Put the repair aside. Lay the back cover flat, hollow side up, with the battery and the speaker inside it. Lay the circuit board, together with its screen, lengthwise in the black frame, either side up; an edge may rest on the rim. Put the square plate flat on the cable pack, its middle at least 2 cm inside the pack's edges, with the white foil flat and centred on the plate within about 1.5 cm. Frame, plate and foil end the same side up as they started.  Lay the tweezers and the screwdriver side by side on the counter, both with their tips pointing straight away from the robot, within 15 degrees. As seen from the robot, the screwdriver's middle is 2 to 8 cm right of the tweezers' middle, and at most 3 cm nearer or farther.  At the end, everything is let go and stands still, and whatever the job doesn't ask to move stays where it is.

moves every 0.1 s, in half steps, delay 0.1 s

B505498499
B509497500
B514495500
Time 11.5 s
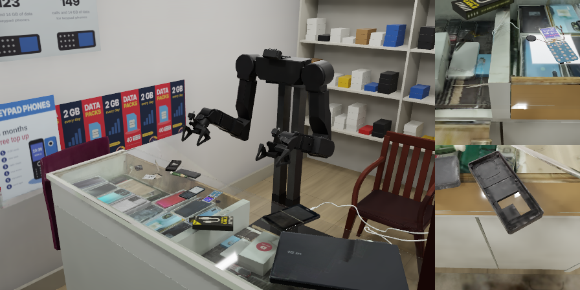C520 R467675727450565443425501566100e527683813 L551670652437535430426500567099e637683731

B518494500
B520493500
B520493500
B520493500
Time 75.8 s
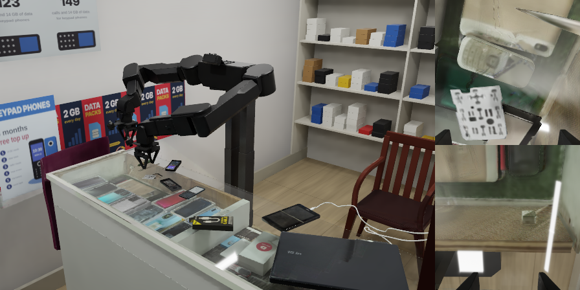C520 R392673731500600501424499566035e389598800 L424684677501600503539497592063e487610637

L497496484
L499494493
L499494496
L499494496
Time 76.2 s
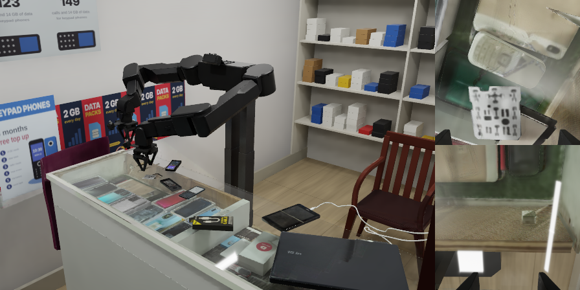C520 R392673731500600501424499566035e389598800 L423685675501600503534497594063e487610637

L499494496
L498492494
L499496496
hold
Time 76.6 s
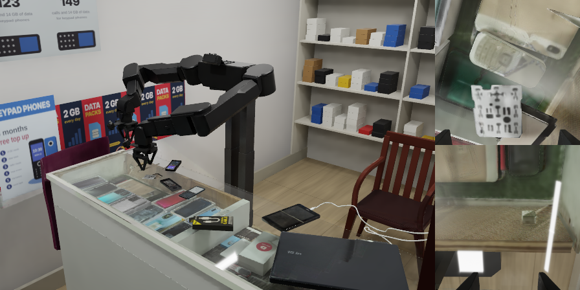C520 R392673731500600501424499566035e389598800 L423684674501600503534497594063e487609637

hold
hold
hold
hold
L500512500500500500513
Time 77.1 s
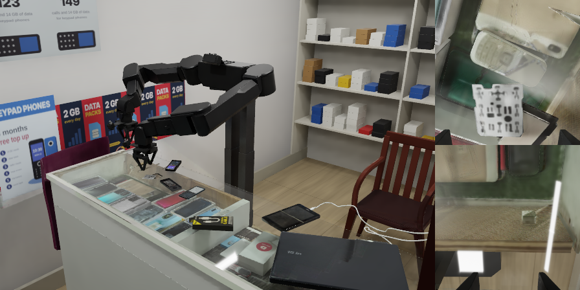C520 R392673731500600501424499566035e389598800 L423684674502600502534497594063e486609637

L502524499500500500513
L502540499500498500508
L504550502e492518512
L509554508e491520514
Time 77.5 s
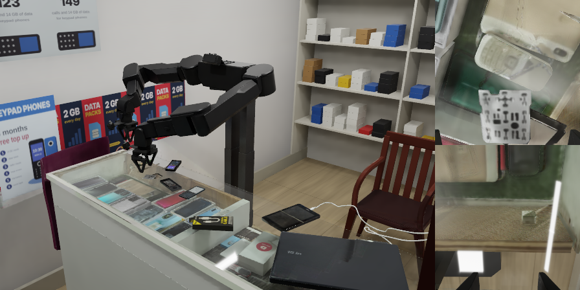C520 R392673731500600501424499566035e389598800 L422687673500600502534498594075e486610637

L509546508
L505532506
L507530508
L505524506
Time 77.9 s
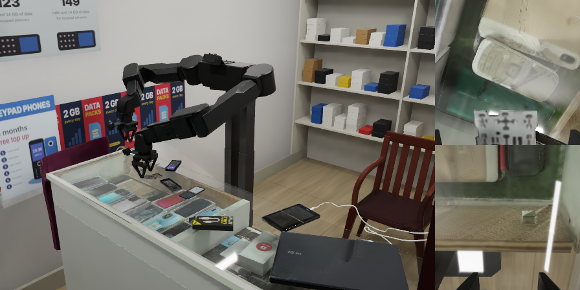C520 R392673731500600501424499566035e389598800 L422692673501600501534499594075e485611639

L507522508
L507520508
L507522508
L508520509
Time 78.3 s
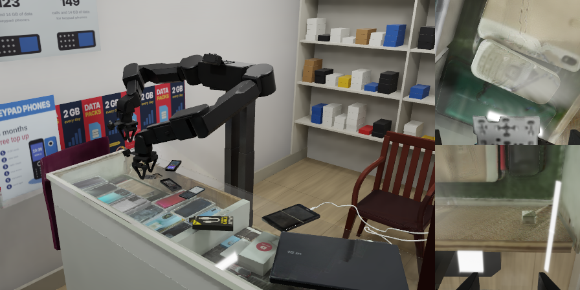C520 R392673731500600501424499566035e389598800 L422694673501600502533498594075e485612639

L508518509
L507514508
L505514509
L505514509
L507514508
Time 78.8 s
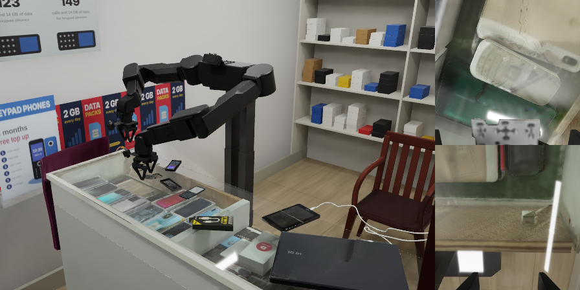C520 R392673731500600501424499566035e389598800 L422695673501600502533498594075e485612639

L505510506
L503506503
L503506503
L503506503500502500460
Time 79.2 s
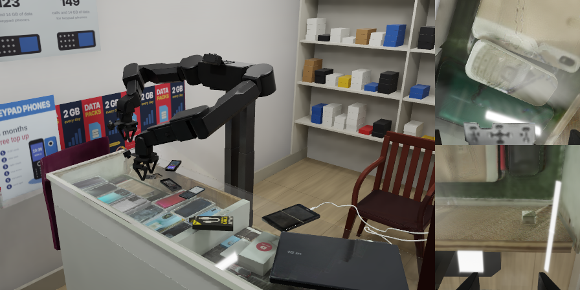C520 R392673731500600501424499566035e389598800 L423695674501600502533497594075e485613640

L503506503500502500460
L504506505500500500460
L505506506502500499460
L505504506502502499464
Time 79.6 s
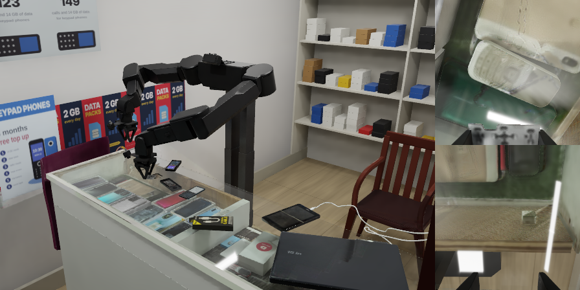C520 R392673731500600501424499566035e389598800 L423696673501600502533498594037e485613640

L504504505502500499464
L504504505502500499464
L504490505
L503478503
L502474506500506500490
L503472503500508503490
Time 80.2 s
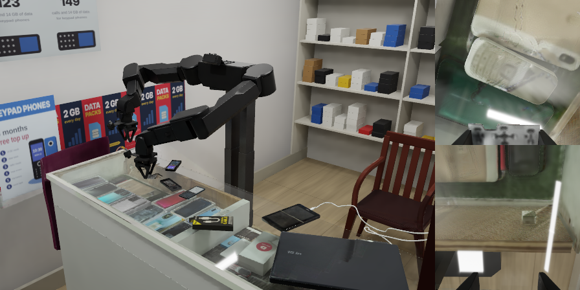C520 R392673731500600501424499566035e389598800 L424695674502600502534498594037e485613640

L514476507498526504490
L523478511497542505490
L527484497494540505490
L525488489493534504490
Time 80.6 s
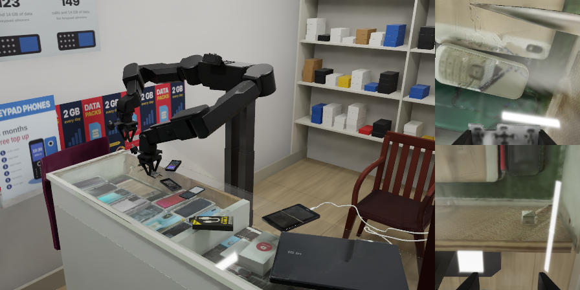C520 R392673731500600501424499566035e389598800 L428695681502600503554496584037e485612639

L514492482494520502490
L507496483496508501490
L503494479
L501494477
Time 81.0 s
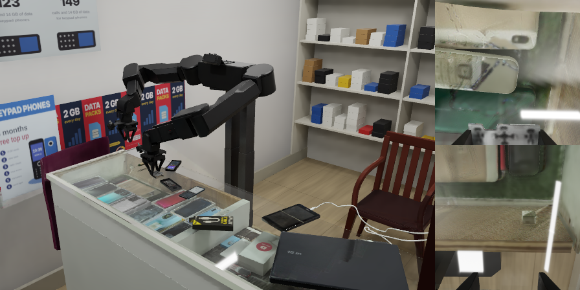C520 R392673731500600501424499566035e389598800 L430695682502600502564497577037e485611639

L501494477
L501494477
L501494477
L501492477
L500492476
L501494477
L503492473494508502532
L508492469493516504532
L515496460493508501528
L520500447494498500509
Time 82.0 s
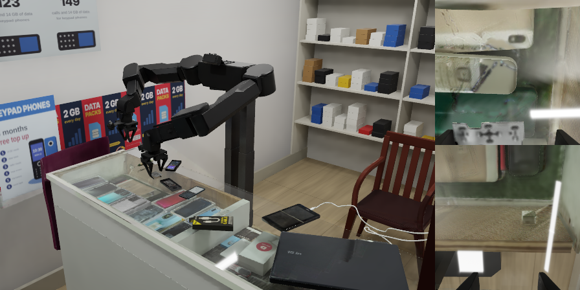C520 R392673731500600501424499566035e389598800 L431695683500600501570499571063e485610638

L516502451494496500500
L511502458494496500500
L506500468494498500500
L506500471494498500500
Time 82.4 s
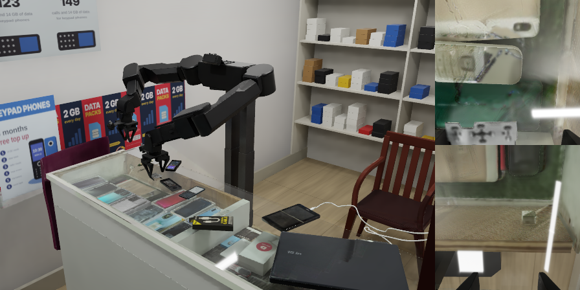C520 R392673731500600501424499566035e389598800 L432695680500600501570499571067e487609637

L506500471494498500500
L506500471494498500500
L506500471494498500500
L506500471494498500500
L506500471494498500500
L506500471494498500500
L506500471494498500460
L506500471494498500460
L507500472496496498460
L507500472496496498464
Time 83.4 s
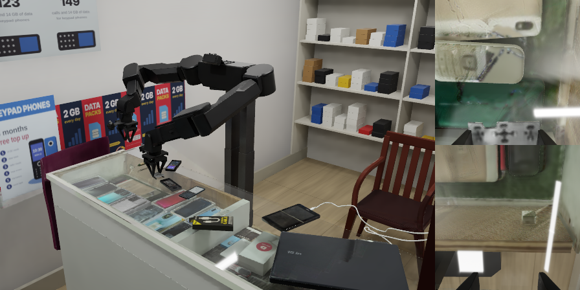C520 R392673731500600501424499566035e389598800 L432695679500600500570500571037e487609637

L507500472496498498464
L506500473496498498464
L506492473
L506484473
L505482472
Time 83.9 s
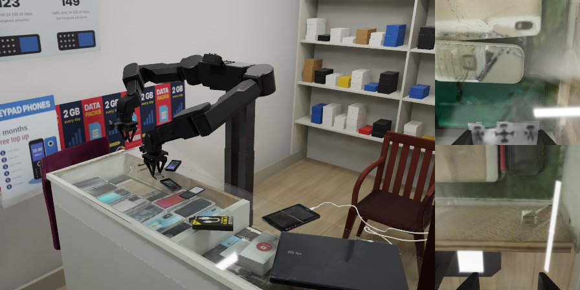C520 R392673731500600501424499566035e389598800 L432695679500600500570500571037e487609637

L504482475
L503482476
L500482476
L499482477
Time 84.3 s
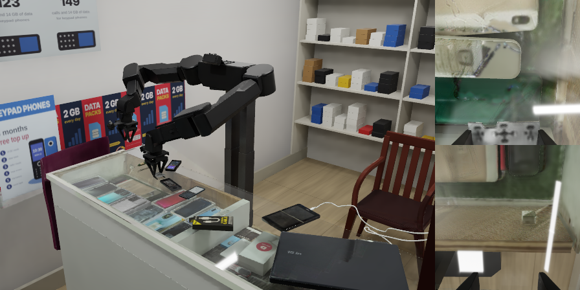C520 R392673731500600501424499566035e389598800 L433695679501600500571500571037e487609636

L497482476
L497482476
L497482476
L497486481
L498494494
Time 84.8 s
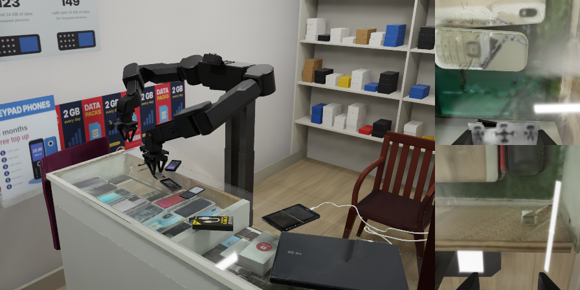C520 R392673731500600501424499566035e389598800 L433693676500600499570501571037e488608635

hold
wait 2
L502498496501506502490
L506500492501510502490
L508502485498508501490
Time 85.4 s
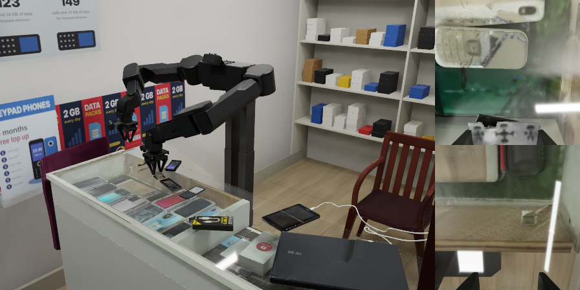C520 R392673731500600501424499566035e389598800 L434693677500600500572500570037e488607635

L508504482497510500490
L508504485497512500490
L504504486496506501490
L501504486
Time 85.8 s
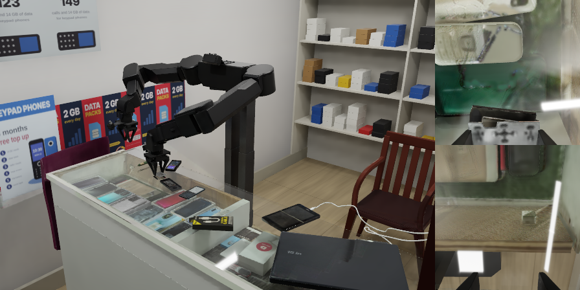C520 R392673731500600501424499566035e389598800 L435693675501600500576499565037e489606634

L501504492
L500502494
L500502494
L500502494
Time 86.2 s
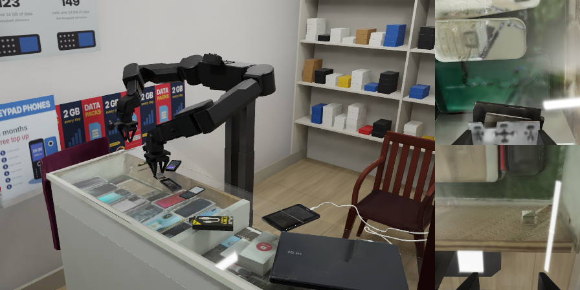C520 R392673731500600501424499566035e389598800 L435693674501600499576500564037e489606634

L500502497
hold
hold
hold
L502506496503498500540
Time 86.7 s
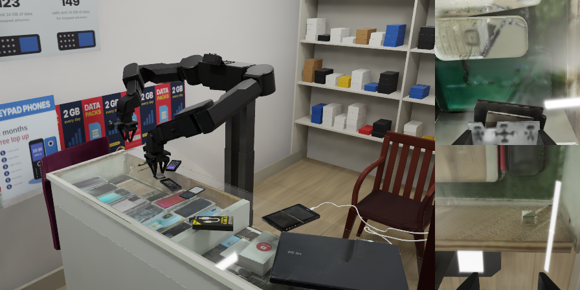C520 R392673731500600501424499566035e389598800 L435693674500600498577501564037e489606633

L505510493503496500540
L512514484502496499539
L518516481502498499519
L515516490502500499505
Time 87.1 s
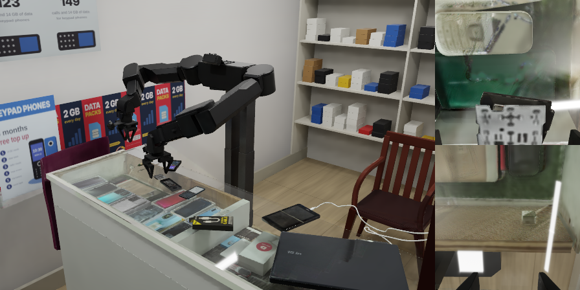C520 R392673731500600501424499566035e389598800 L436694671499600499575501566077e490606632

L508514501
L504510510
L504508510
L504508510
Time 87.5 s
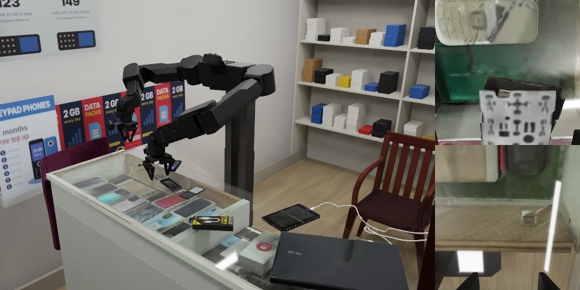C520 R392673731500600501424499566035e389598800 L437694669499600499575501566079e492606631

L504508510
L504508510
L504508510
L504508510
L501506507
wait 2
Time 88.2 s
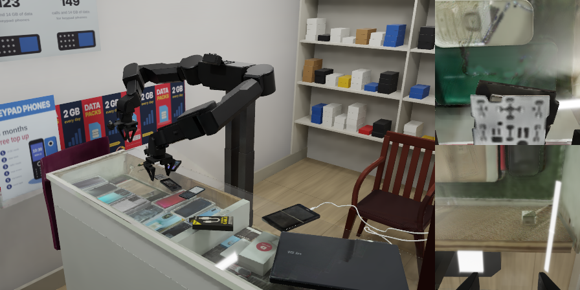C520 R392673731500600501424499566035e389598800 L438695670500600499575500566079e492606631

hold
L498500501500500500460
L498500501500500500460
L498500501500500500460
L498500501500500500460
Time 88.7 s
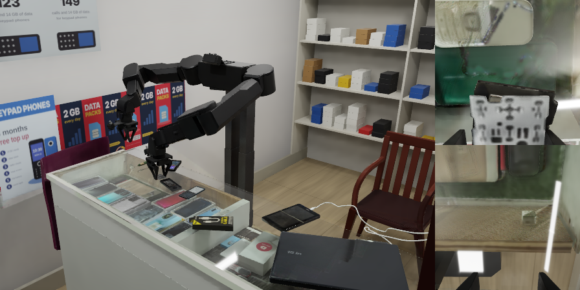C520 R392673731500600501424499566035e389598800 L438695670500600499575500566044e492607631

L498500501500500500460
L500500503500500500460
L500500503500500500460
L498486501
L500472500
L499442498
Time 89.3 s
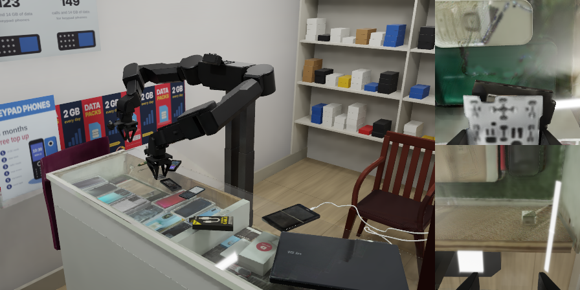C520 R392673731500600501424499566035e389598800 L438695670501600499576500565042e492606631

L497414497
L512406450500490506490
L536422405500480506490
L563458369500472503490
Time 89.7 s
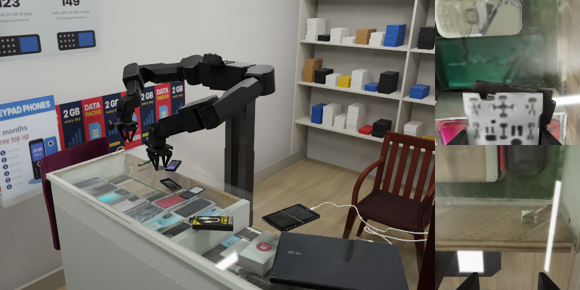C520 R392673731500600501425499566035e389598800 L440684668501600500575499566042e496600628

L566476370500472503490
L564482377500474503490e609490449
L564482377500474503490e608492456
L563484375500472506490
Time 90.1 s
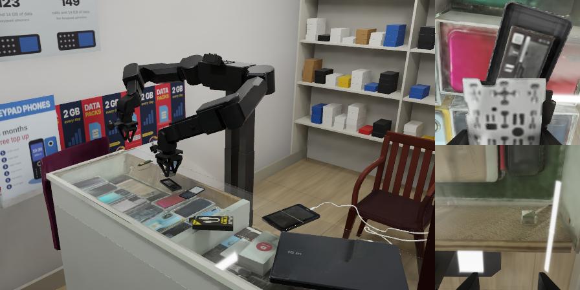C520 R392673731500600501424499566035e389598800 L453681645502600500562499578042e515596617

L565488371497470503490
L564488364497468503490
L563488359497468503490
L566486354496466501490e586498488
